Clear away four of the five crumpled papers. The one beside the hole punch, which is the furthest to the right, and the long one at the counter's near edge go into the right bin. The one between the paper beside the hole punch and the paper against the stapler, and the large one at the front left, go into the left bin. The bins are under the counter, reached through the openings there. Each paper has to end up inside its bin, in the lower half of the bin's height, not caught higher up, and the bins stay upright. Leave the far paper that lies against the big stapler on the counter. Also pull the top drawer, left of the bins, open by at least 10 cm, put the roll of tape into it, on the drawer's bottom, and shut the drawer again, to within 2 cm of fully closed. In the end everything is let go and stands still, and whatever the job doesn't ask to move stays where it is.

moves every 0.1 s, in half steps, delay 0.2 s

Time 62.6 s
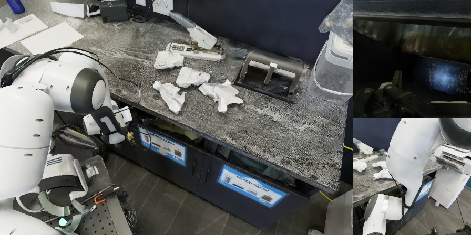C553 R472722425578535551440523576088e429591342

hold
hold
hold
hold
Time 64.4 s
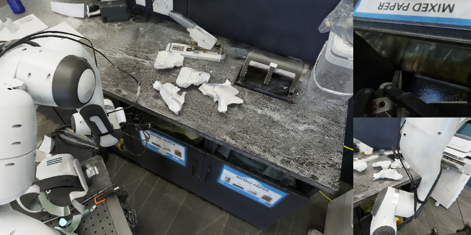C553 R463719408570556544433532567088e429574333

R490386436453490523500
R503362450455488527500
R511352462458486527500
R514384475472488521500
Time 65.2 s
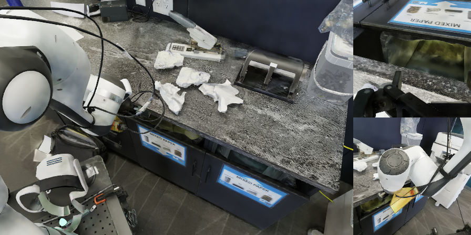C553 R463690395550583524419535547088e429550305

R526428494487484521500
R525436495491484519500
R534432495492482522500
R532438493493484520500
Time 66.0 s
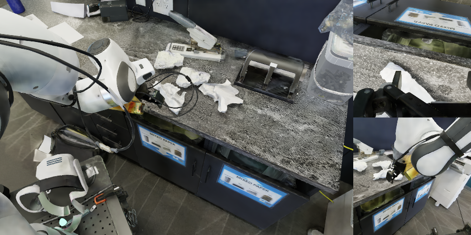C553 R474670392527594521407519532088e425543290

R531468492511478520500
R522478496513480516500
R529478494517478517500
R521484497515480513500
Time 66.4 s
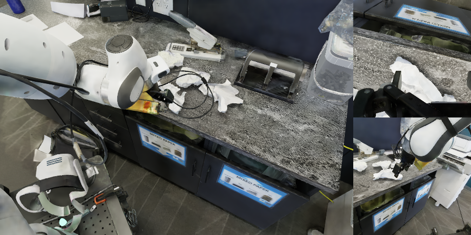C553 R479666390517595526404510526088e424542287

R527488497522478514500
R520494499518482510500
R530496496526478512500
R530504496530480508500
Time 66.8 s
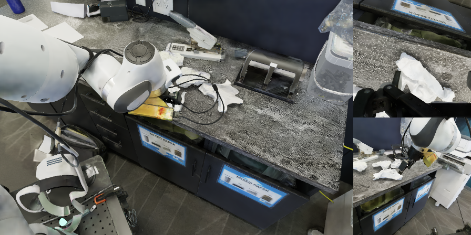C553 R484663388506593537402500517088e424542285

R527508499530482508500
R530516499536480504500
R527528505540482500500
R522534511541482498500
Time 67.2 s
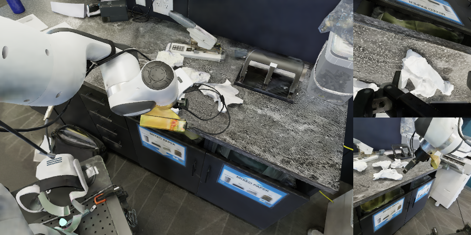C553 R489664385502587549401496511088e425542285

R520538517538484496500
R513528525528486498500
R511520530524488497500
R510512538523490498500
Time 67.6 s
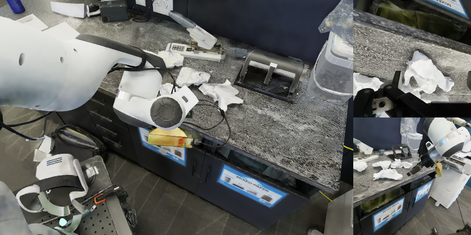C553 R492668381500578562400496505088e427542286

R510510540524492497500
R514512539525492498500
R515514537527494497500
R520516535527494497500
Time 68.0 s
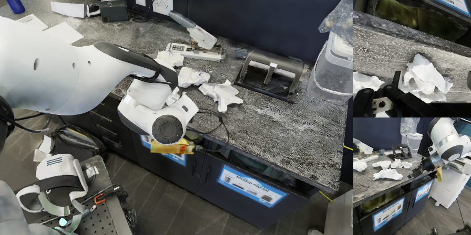C553 R492671381500573568400498502088e430543287

R518512537521494497500
R515506537515494497500
R513500540513496498500
R512494542511496499500
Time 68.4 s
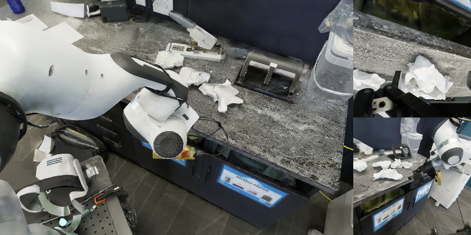C553 R493674380500568573400499501088e433544288

R510494540511496499500
R510494540510496501500
R509498532509498502500
R507502522
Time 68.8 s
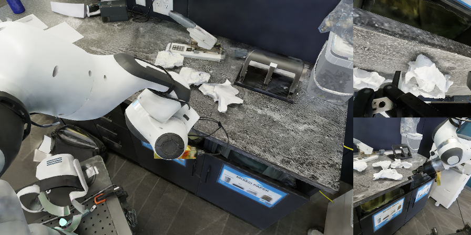C553 R494673382500566575400500500088e434545288

R504504511
R503502503
hold
R500496497
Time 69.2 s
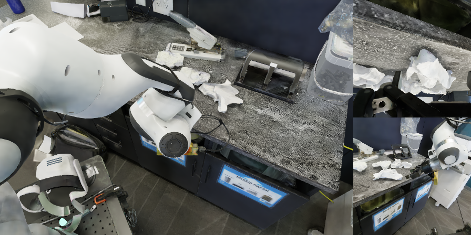C553 R495674386499564577400499499088e436546290

R497496497
R497496497
R497496497
R496516520
R497534543
R498540548
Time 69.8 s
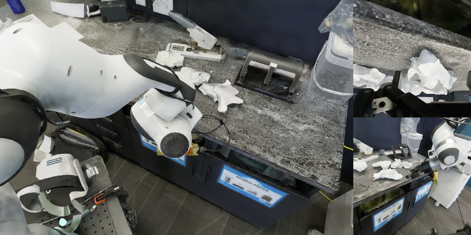C553 R495674386499564577400499499088e437546291

R497554558
R500562561
R503562558
R507558553494502498500
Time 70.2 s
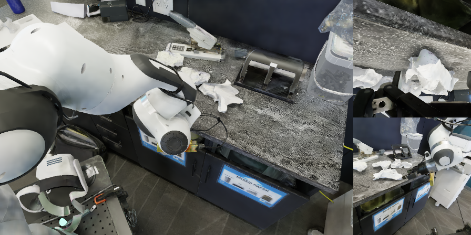C553 R494678393498562578400498499088e440549295

R507548541494502498500
R505536531494502498500
R506526518494502498460
R504518511494502498460
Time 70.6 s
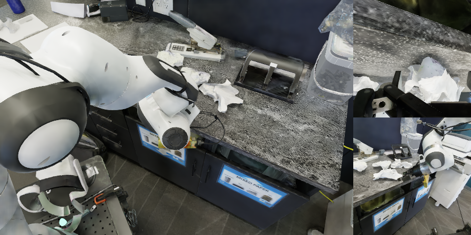C553 R494683398498562578400498498088e444553300

R502512507494502498460
R500512503494502498460
R500512503494502498460
R497510503494500498460
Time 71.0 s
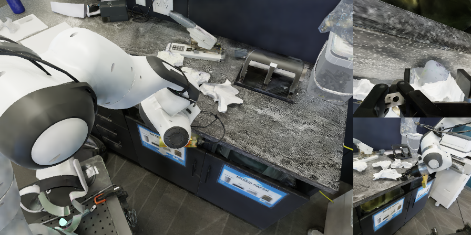C553 R495685400498562578400498499060e446554301

R497508503497500497460
R499506502498500499463
R500506500498500499468
R500506497500500500469
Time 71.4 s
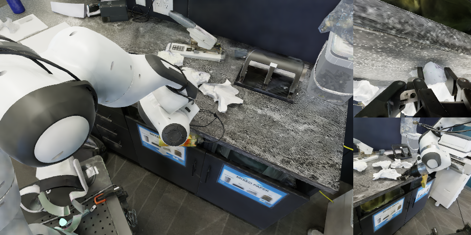C553 R495685400499564577400500499032e446555302

R500504497500500500469
R500504497500500500469
R500504497
R500504497
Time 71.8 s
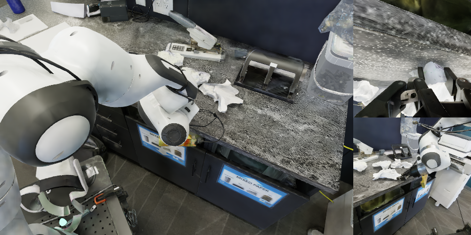C553 R495685400500564577400500499032e446555302

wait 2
R500486497
R500470497
R494440489
R490412481
R489414480
R484428478
R479450479
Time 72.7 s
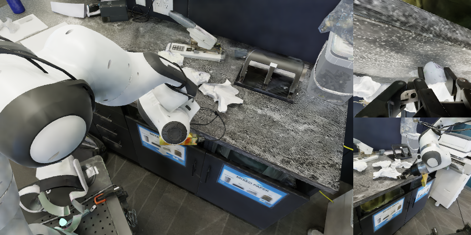C553 R496681401501564577400501499032e444553301

R479468479
R479476482498498506490
R485478487
R490478494
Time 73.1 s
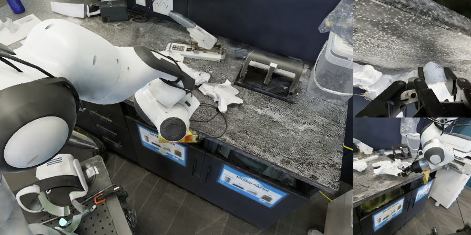C553 R495677399500564577400501499032e441550298

R494484498
R497490500
hold
R500502503
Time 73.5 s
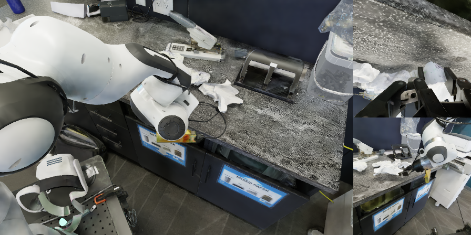C553 R494674398500565576400500499032e439549296

R502504504
R503504503
R505504504
R506504502
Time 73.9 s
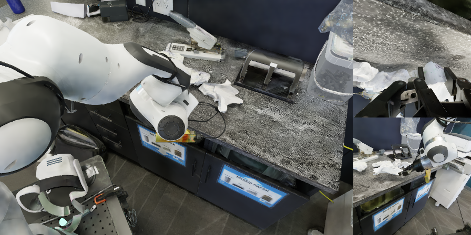C553 R493674398499564577400500499032e438549296

R506506502
R506506502
R517510475
R527512447502502501490
R534514427
R536514412504502501490
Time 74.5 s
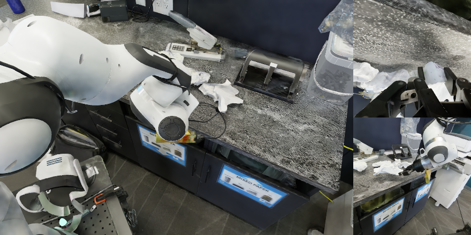C553 R494675396499564577400499499032e439549295

R533510407
R529506406504500498490
R517496428
R516492429504500495490
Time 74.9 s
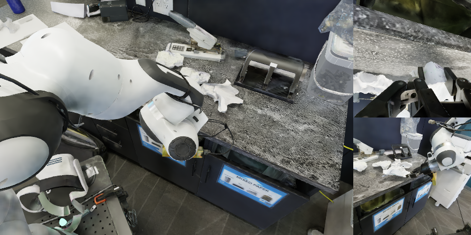C553 R501679383499563577400496502032e441548292

R516492427504500495490
R519496416504500495490
R515494431505500494490
R519496426505500494490
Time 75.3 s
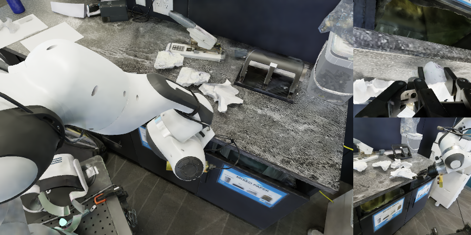C553 R505680374499563578400495503032e442548289

R520496425505498494490
R523498415504500495490
R519496435504500495490
R522500435504500495490
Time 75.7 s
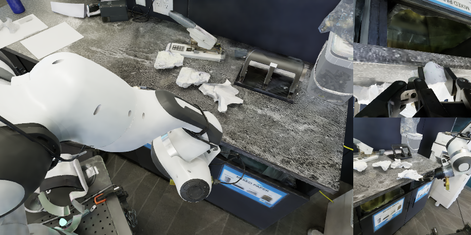C553 R508682362500561579400494504031e444548286

R523506433502500494490
R530512425502500494490
R538524422502502494490
R544536422501502496490
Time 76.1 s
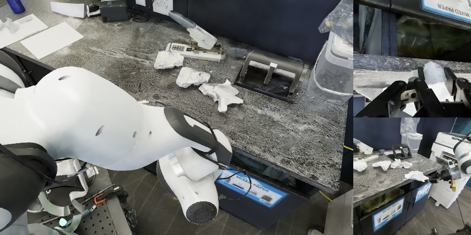C553 R513683350501560580400493506031e446548283

R547544427500504494490
R556554438498504496490
R564560447497504495490
R568564455497502495490
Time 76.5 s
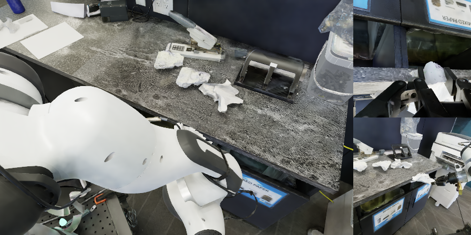C553 R517687339503560580401492509031e450550281

R574570463495502493490
R578574467495504493490
R579574473495504493490
R587574482497506492490
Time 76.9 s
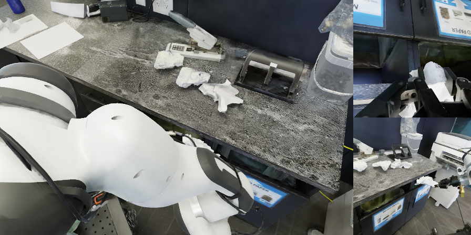C553 R524695331505562578401492513031e457554281

R593574488495508490490
R593568493495510490490
R600566504496512489490
R605566514496514489490
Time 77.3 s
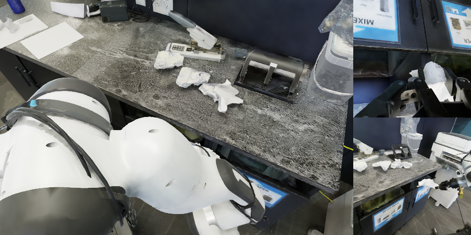C553 R534705328508564576402492516031e467563283

R598558516496512489490
R598556527498512487490
R601552539498514487490
R591546542499514489490
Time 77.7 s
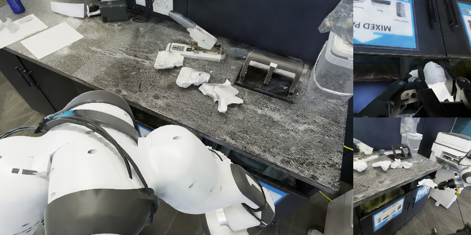C553 R544711328512564576402494520031e473570285

R589542553499514489490
R587540562501514490490
R589540571501514490490
R587538580502514491490
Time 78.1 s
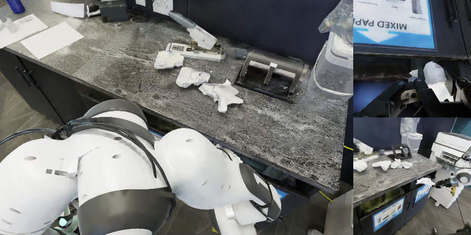C553 R555717335518562576403497525031e478578288

R586538584504514493490
R583536587504516495490
R567532566501514496490
R566530565502514494490
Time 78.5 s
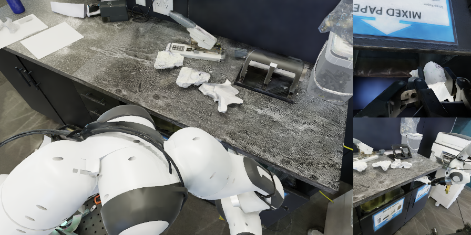C553 R563719344522560577404498528031e481585291

R564528561504512495490
R562526559504512495490
R555524550504512495490
R549524545501512496490
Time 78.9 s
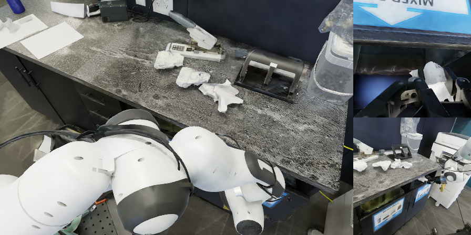C553 R571722354525557579405498531031e483592294

R543522539501512496490
R540520537501512496490
R536518531501510496490
R533518529500510497490
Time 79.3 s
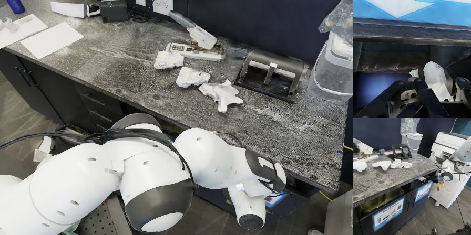C553 R574723359526555579405499532031e484597295

R532516525500510497490
R530516526500510497490
R530514526500510497490
R526514522500510497490
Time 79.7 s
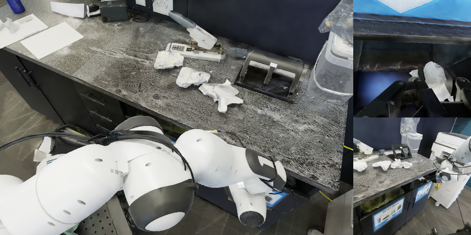C553 R577724362528553580406499533031e485600296

R521512518498510499540
R518512513498510499540
R516510512498508499540
R515510510498508499540
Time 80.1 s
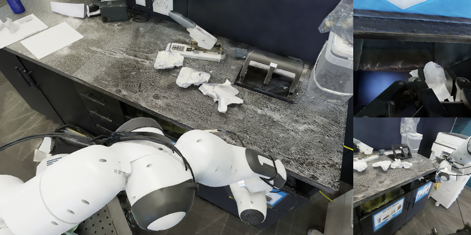C553 R578725363528553580406499534036e485602297

R513510509498508499539
R511508509498508499530
R508506507498504499521
R505504504498502499512
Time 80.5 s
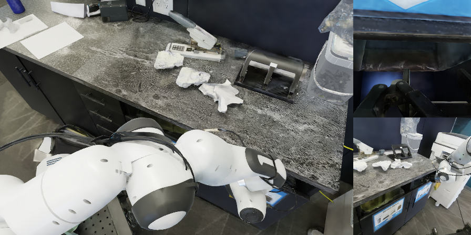C553 R580726364530553579407499536071e485603297

hold
R503498497
R501498496
R500498497
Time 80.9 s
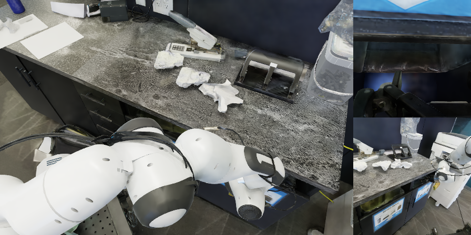C553 R580726365532553578407500538088e485604298

R498498496
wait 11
R474490481499500504500
R455480461499502510500
R456478462499502510500
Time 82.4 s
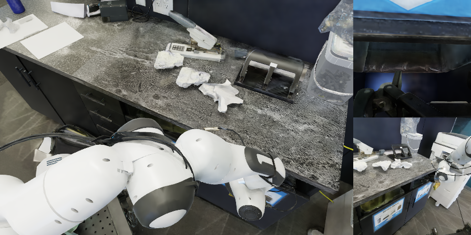C553 R581726364532554578407500538088e485604298

R446462456498502511500
R436448452500500513500
R434448457500500513500
R418428451498500517500
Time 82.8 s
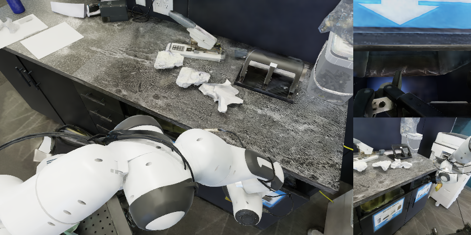C553 R576726359531556577408497539088e484598296

R404410446495500522500
R393384453493500526500
R389360457491500529500
R414386471493500523500
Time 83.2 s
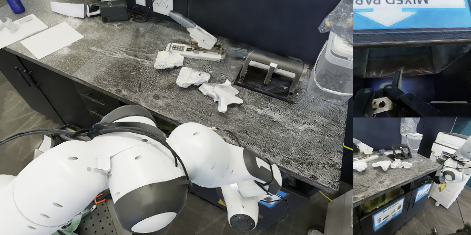C553 R566717351528560575409491541088e479584293

R418380485489500522500
R416378496488500524500
R420374526485500527500
R427364551483500525500
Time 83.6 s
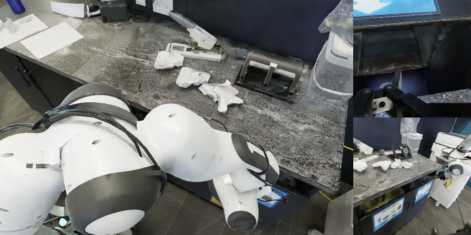C553 R557702349522563574410484540088e471570290

R442374582483498525500
R454390603483496523500
R468416602485498521500
R483440593486500517500
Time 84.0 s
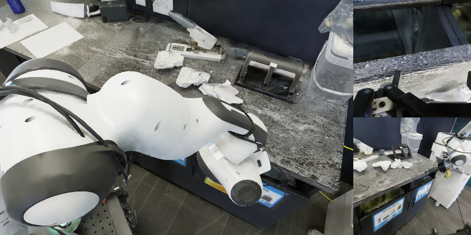C553 R547684358512569571411477538088e459558290

R498454582488502514500
R509470560489502509500
R514474554491502508500
R515478550491502508500
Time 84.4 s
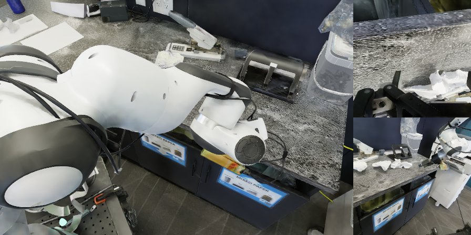C553 R541674373504573568411472536088e453555293

R515480547492502506500
R513484546493502508500
R514488541493502508500
R514492536493502508500
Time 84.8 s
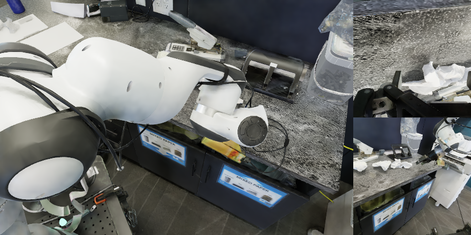C553 R541669380502575566412471537088e452555295

R515494532495502506500
R514496530495502506500
R512496529495502506500
R512496529495502506500
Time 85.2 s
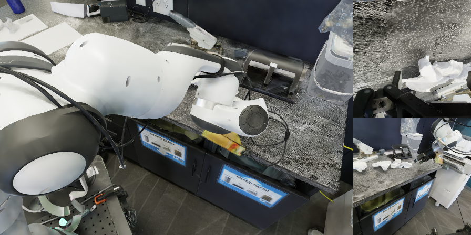C553 R541668383501576565412470537088e452555296

R513496525495502506500
R514498520495502506500
R514500515496502505500
R514502512496502505500
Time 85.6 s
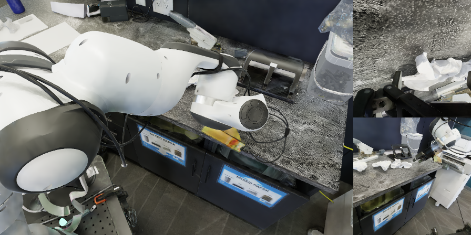C553 R540667385501577564412470537088e452556297

R514504512496502505500
R514504512496502505500
R512502510
R509502508
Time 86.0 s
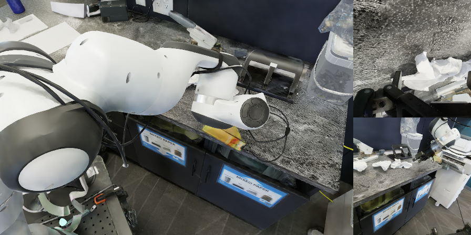C553 R541667386500577564413469537088e452556297

R506502505
hold
hold
hold
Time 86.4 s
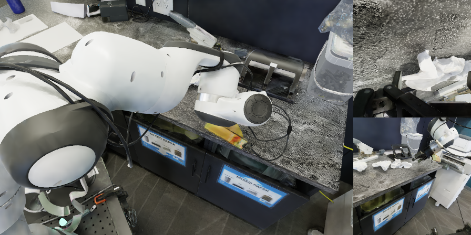C553 R542667387500578563413469538088e453557298

R497498497
R497498497
R497498497
R497498497
R497498497
R497498497
R497498497
R497498497
R497498497
R497498497
R497520516
R496544536
R497550540
R504562551
R516566558
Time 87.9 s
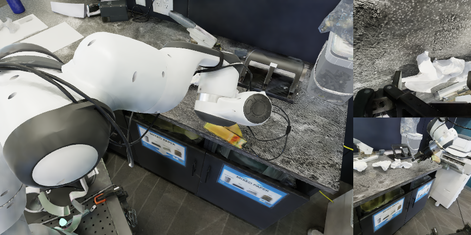C553 R541669388498578563413468538088e454558299

R521562558503504497500
R523558556504504495500
R523546547504506495500
R524534539504506495500
